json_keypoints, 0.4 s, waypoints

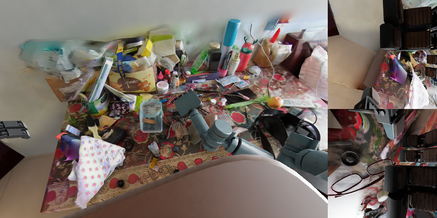R 511 -308 8, 3 -40 -92, -89 40 -20, 13, tips -71 -82 99, -72 -107 109, -47 -112 104, -14 -81 61, 5 -92 53. L 413 361 213, 25 9 -96, 64 -76 10, 114, tips -78 57 118, -104 184 107, -79 197 103, -12 82 60, 8 92 53. Base. Head -22 49. Camera 58 -22 627, 61 -23 -76, -35 -94 0
{"right": {"points": [507.3, -260.4, 117.7, 525.3, -314.5, 10.9, 495.8, -301.3, 4.3], "thumb": [-71.2, -81.9, 98.7], "index": [-72.3, -107.1, 108.8], "middle": [-47.5, -111.7, 103.8], "ring": [-14.1, -81.3, 61.0], "little": [5.4, -92.1, 53.4]}, "left": {"points": [382.9, 350.4, 328.8, 456.1, 310.3, 219.5, 369.7, 412.2, 206.7], "thumb": [-78.2, 57.2, 117.6], "index": [-103.5, 183.8, 106.9], "middle": [-79.4, 197.3, 102.8], "ring": [-12.1, 82.2, 60.5], "little": [8.3, 91.8, 53.0]}, "base": [0.0, 0.0, 0.000], "head": [-0.383, 0.854]}

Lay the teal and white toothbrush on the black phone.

{"right": {"points": [506.3, -260.3, 128.7, 522.7, -314.9, 21.9, 493.1, -301.7, 15.7], "thumb": [-71.5, -81.2, 99.7], "index": [-72.1, -106.7, 108.6], "ring": [-14.1, -81.2, 60.7], "little": [5.4, -91.9, 52.9]}, "left": {"points": [382.9, 350.6, 329.0, 456.7, 309.9, 219.9, 369.2, 412.8, 206.7], "thumb": [-78.3, 57.4, 117.5], "index": [-103.1, 183.0, 107.3], "middle": [-79.1, 196.6, 103.2], "ring": [-12.1, 82.5, 61.1], "little": [8.3, 91.8, 52.8]}, "head": [-0.381, 0.854]}
